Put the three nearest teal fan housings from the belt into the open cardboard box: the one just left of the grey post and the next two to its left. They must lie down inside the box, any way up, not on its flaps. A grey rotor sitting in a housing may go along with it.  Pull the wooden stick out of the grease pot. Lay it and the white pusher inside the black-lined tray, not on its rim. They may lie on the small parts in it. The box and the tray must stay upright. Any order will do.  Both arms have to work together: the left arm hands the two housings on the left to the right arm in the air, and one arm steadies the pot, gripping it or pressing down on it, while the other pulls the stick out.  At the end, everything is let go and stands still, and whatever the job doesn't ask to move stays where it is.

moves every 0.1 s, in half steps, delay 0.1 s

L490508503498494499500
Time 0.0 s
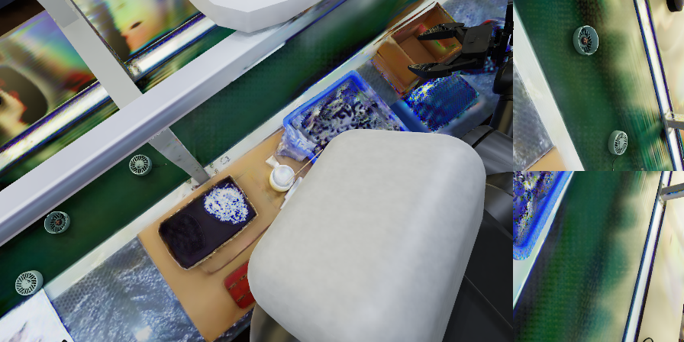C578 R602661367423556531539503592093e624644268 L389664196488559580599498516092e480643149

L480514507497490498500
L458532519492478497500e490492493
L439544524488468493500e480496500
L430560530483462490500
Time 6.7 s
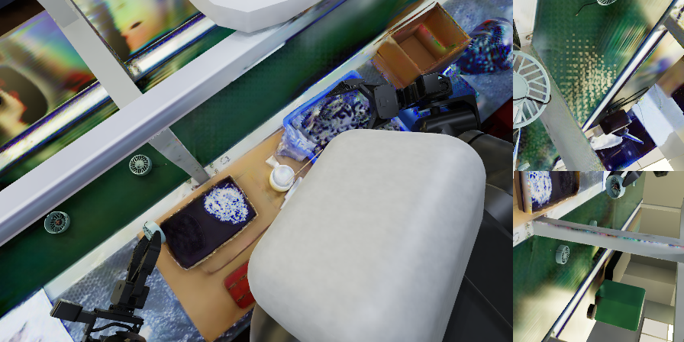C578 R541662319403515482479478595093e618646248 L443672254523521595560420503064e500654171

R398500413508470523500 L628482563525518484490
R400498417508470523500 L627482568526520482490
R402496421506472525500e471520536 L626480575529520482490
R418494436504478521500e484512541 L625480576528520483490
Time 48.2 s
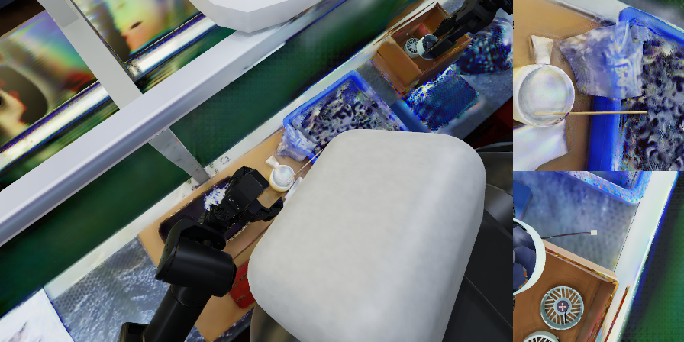C578 R624670378482598505552506585065e649590297 L513687284552571548568500427093e452644179

R571508558492520474490
R550506537493514482490
R532504521496508489490
R517504508498504493490
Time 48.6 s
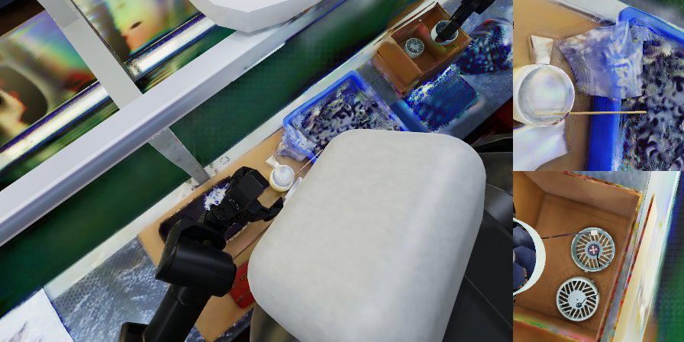C578 R636672389498600501563500578065e641585311 L514687284552571548568500427093e452644179

R506502502
hold
hold
hold
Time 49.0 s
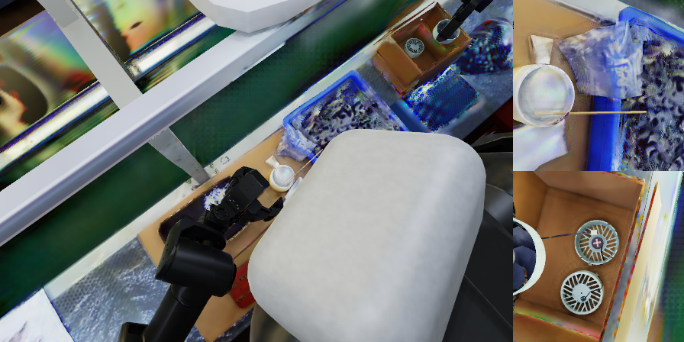C578 R637672390500600501563499577065e639585313 L514687284552571548568499426093e452644179

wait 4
R501516498500506500490
R504532495500512500490
R506564492500522500490
R507592490500528500490
R510600490498518499490
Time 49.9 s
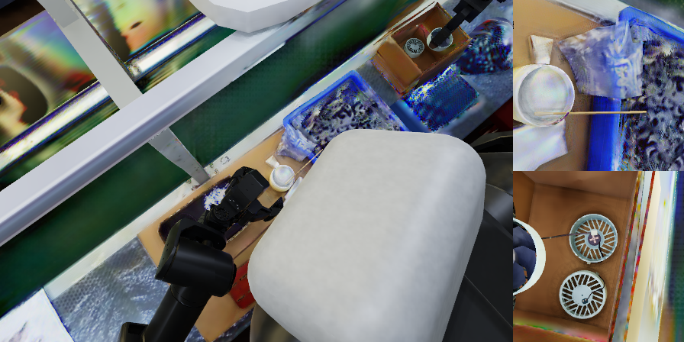C578 R637682389499600501572500569065e636585315 L514687284552571548568499426093e452644179

R513598492497508498490
R513582492
R516568492
R512558494
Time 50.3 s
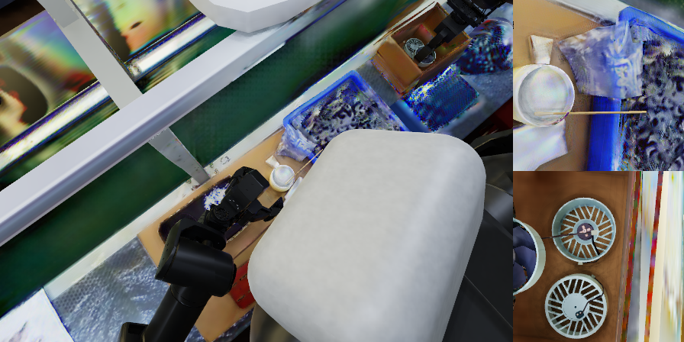C578 R637700389498600501576501564065e629586322 L514687284552571548568499426093e452644179

R511552496
R511542496
R509534494
R507518498
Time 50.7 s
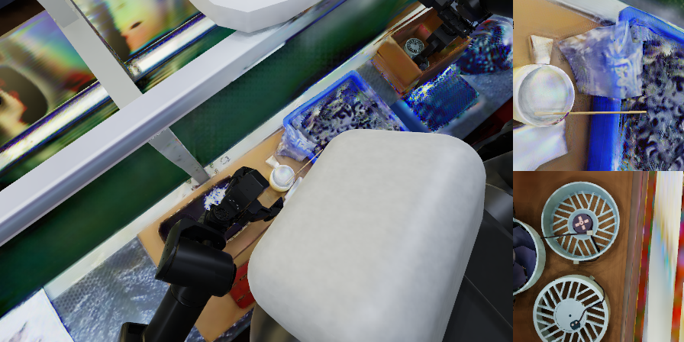C578 R638709388499600500577501564065e623590326 L514687284552571548568499426093e452644179

R504506498
hold
hold
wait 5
R499500502500500500514
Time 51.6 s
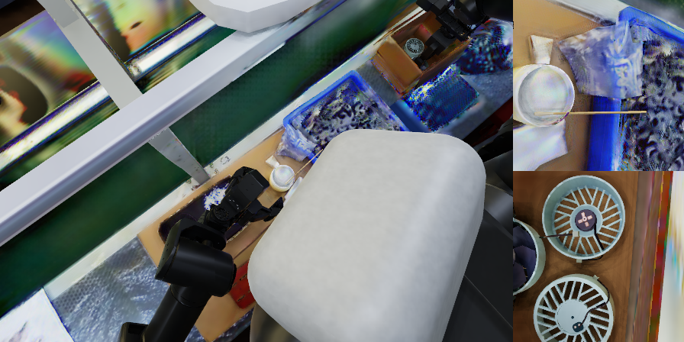C578 R638711388500600500576500564065e622591327 L514687284552571548568499426093e452644179

R499500502500500500507
R499500502500500500505
hold
hold
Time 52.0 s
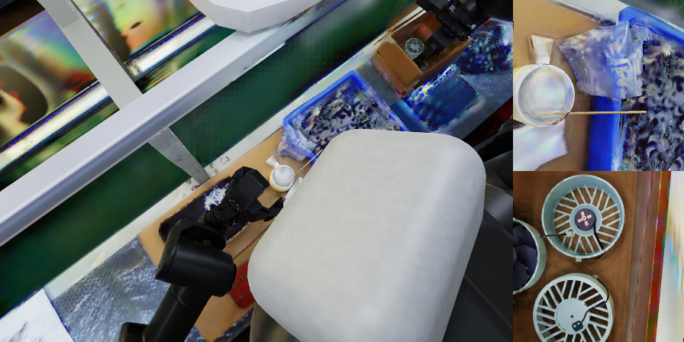C578 R638711388500600500576500564072e622591327 L514687284552571548568499426093e452644179

hold
R499486502
R498472503
R494434508
R490406513
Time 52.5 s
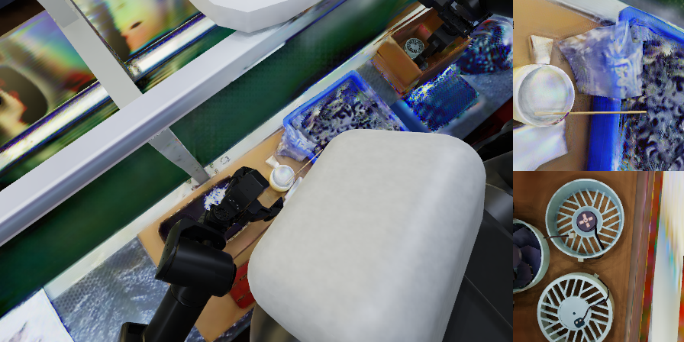C578 R639707388501600499576500565072e624589325 L514687284552571548568499426093e452644179

R482380521505496504500
R478368519505490504500
R467380500506474509500
R468428499506476509500
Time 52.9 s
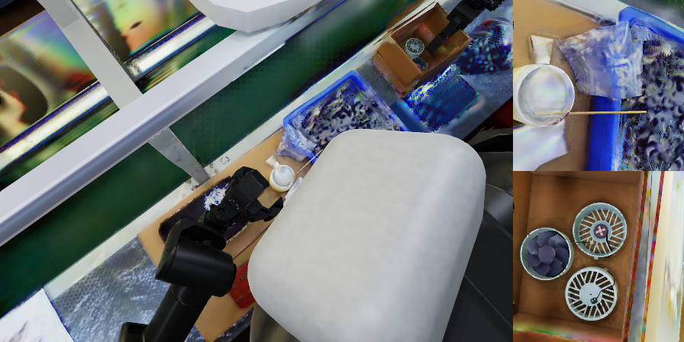C578 R638683388502600499572500569072e634584317 L514687284552571548568499426093e452644179

R470432480503470510500
R445444444502460514500
R416468415502458521500
R407490400499458522500
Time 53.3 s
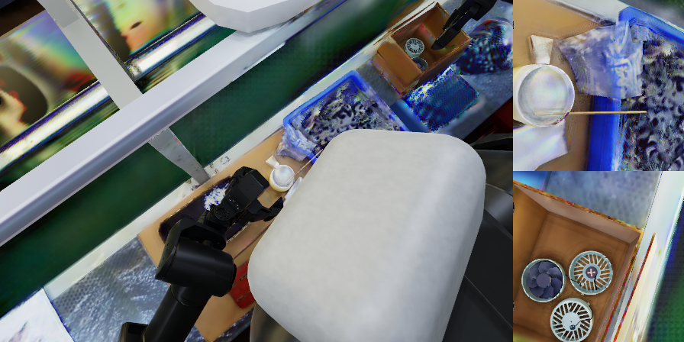C578 R629671381492600499553504585072e645589304 L514687284552571548568499426093e452644179

R406494405502458521500
R406502405502458521500
R405506404500458520500
R402512404499458522500
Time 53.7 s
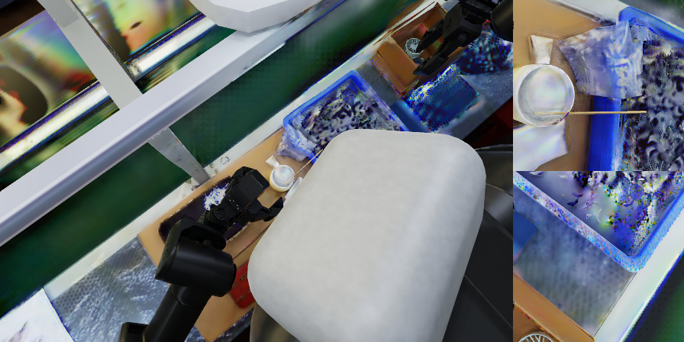C578 R609670361478597495523510597072e652594289 L514687284552571548568499426093e452644179

R401516406499458522500e506532455
R402520407499460522500e503532462
R398520409499460522500
R401520408499460522500
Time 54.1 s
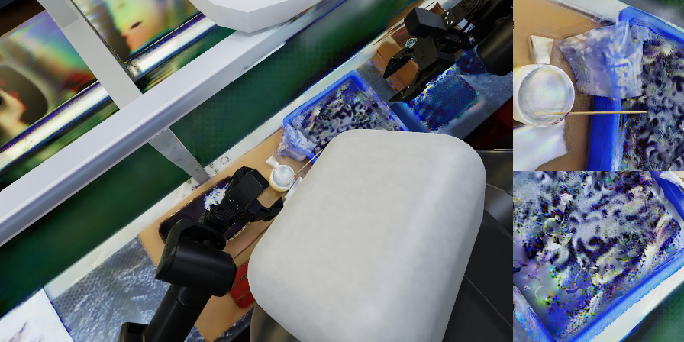C578 R589673343466593486491511599072e653599280 L514687284552571548568499426093e452644179

R400520407499458522500
R401520406497460520500
R399520404497458520500
R401518408499458522500
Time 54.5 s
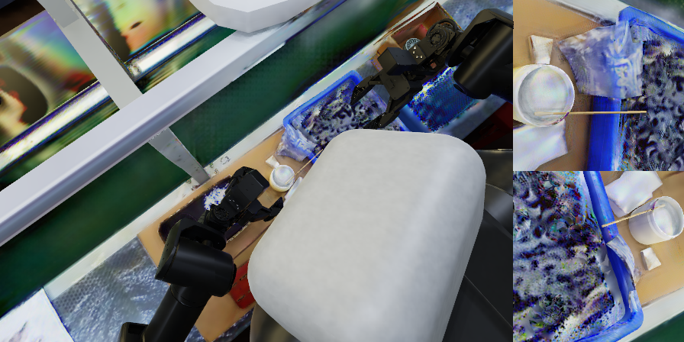C578 R568677324458587474461508592072e652601280 L514687284552571548568499426093e452644179

R406518412497460520500e484516538
R422516424498468516500e482516541
R436512439499474514500
R457508460500482510500
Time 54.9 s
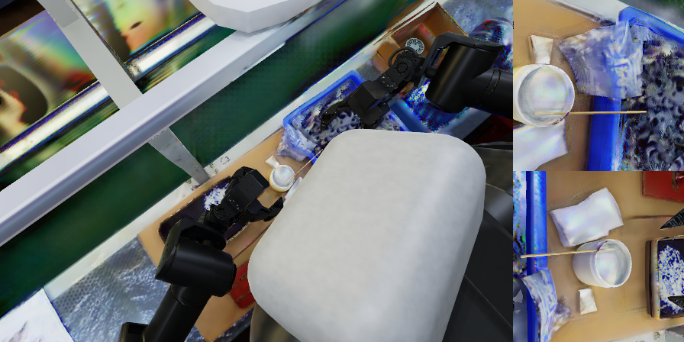C578 R551680308454581462439502579072e650603288 L514687284552571548568499426093e452644179

R474506475499488504500
R488504489
R495502496
hold
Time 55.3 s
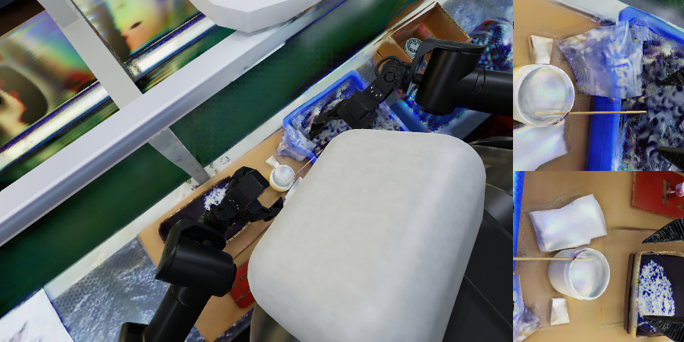C578 R546681303455579459433500574072e648603293 L514687284552571548568499426093e452644179

hold
hold
R499500502500500500460 L508508503
R499500502500500500460 L514516505
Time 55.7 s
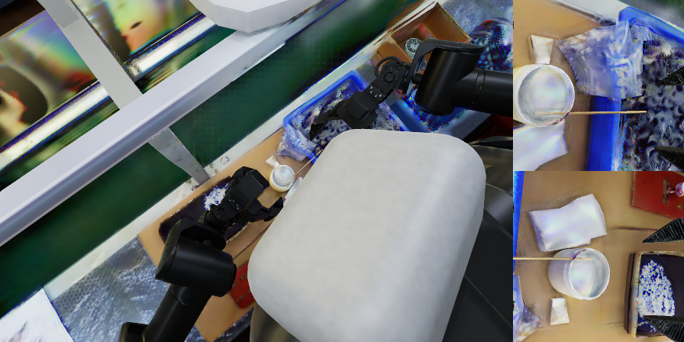C578 R546681303455579459433500574069e648603293 L514688284552571548568499426093e452644179

R494508495500500500468 L526534512500502500500
R488518489500502500486 L536548519
R483528482 L533548520
R480534480 L527540518
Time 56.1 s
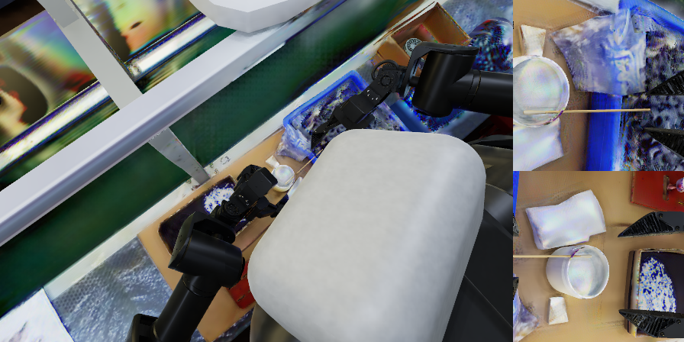C578 R544684302454579459433500575034e647603295 L519694287553571547567499426093e455647182

R482534481 L523536520
R484532481 L523536520
R488526483 L518530516
R490520487 L512522511
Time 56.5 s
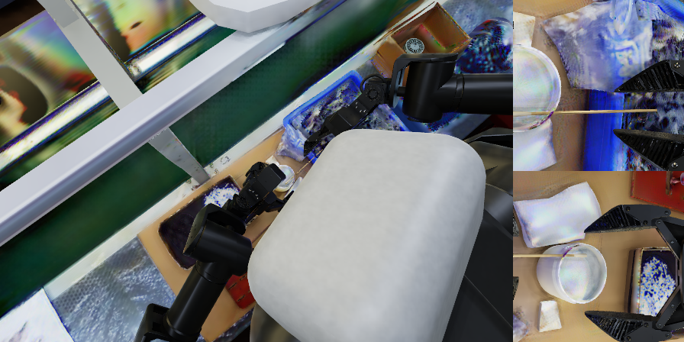C578 R540690299454579459433500575033e644602300 L524702291553571547567499426093e459649185

R494510495 L505510506
L500504503
hold
hold
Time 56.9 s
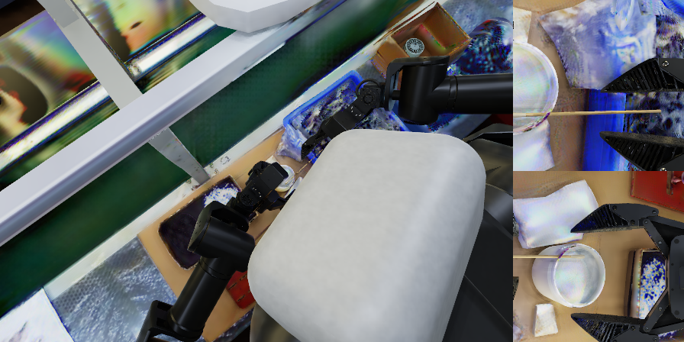C578 R539692298454579459433500574033e643603302 L525704292553571547567499426093e460650187

hold
R500500500500500500467 L499500502500500503468
R500500500500500500467 L499500502500500503468
R500500500500500500476 L502498501500502500473
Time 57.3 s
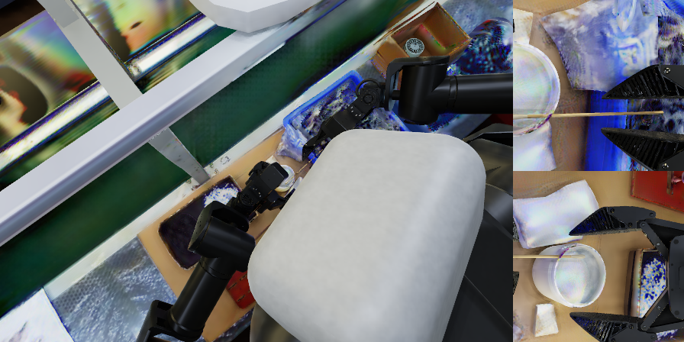C578 R539692298454579459433500574015e643603302 L525704292552571547567500426081e460650187

R500500500500500500495 L500500500500500500487
L498500499500500500491
L498500499500500500491
L500500500500500500491
R511496508
R522492517
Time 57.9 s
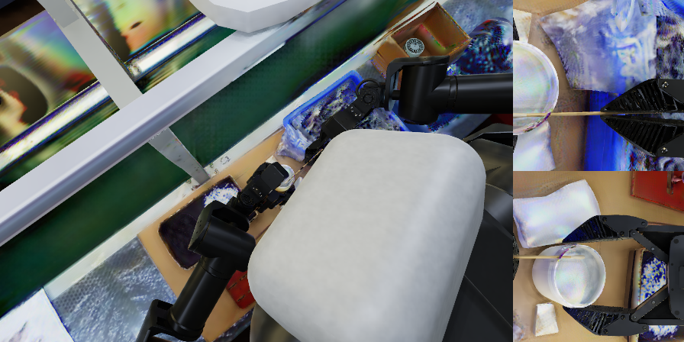C578 R539692298454579459433500574002e643602302 L525704292552571547567500426071e460650187

R532490527
R538488536
R535472536
R532454531
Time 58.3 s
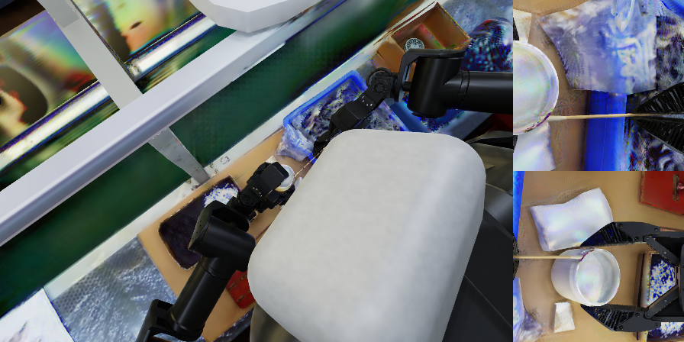C578 R546689303455579458433501574002e646602297 L525704292552571547567500426071e460650187

R517456520
R506466512
R502482501
R500494500
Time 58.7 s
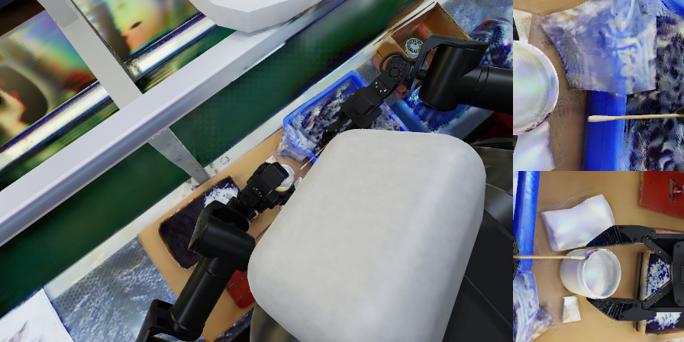C578 R549682307455579459433500574002e648602292 L525704292552571547567500426071e460650187

hold
hold
hold
L500500500500500500522
L500500500500500500522
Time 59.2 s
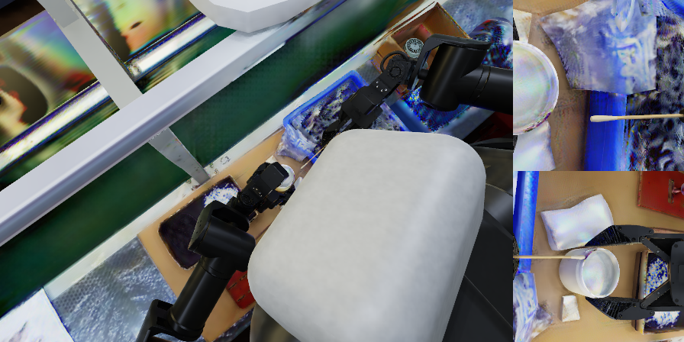C578 R549681307454579459433500574002e649602292 L525704292552571547567500426072e460650187

L500500500500500500519
L500500500500500500509
L493488492500502500500
L487476488
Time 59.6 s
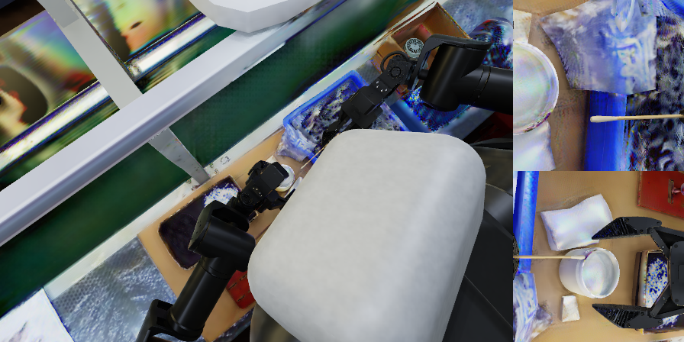C578 R549681307454579459433500574002e649602292 L525703292553571547567500425093e459649186

R485502494 L466450472500506500500
R471502486498500503499 L452426461501512498500
R434504465495498506499 L421426448503512500500
R406508452494498508499 L401436436502512501500
